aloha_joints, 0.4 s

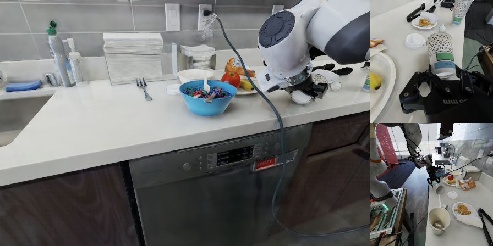R joints -16 24 43 -130 -66 100 -28, 461 23 28, 7 -80 -60, -99 -12 3, 66. Camera 197 662 248, 73 -46 -50, -54 -84 0
[-0.288, 0.426, 0.758, -2.268, -1.143, 1.743, -0.483, 0.74]

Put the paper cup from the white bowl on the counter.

[-0.274, 0.423, 0.743, -2.276, -1.174, 1.753, -0.448, 0.74]
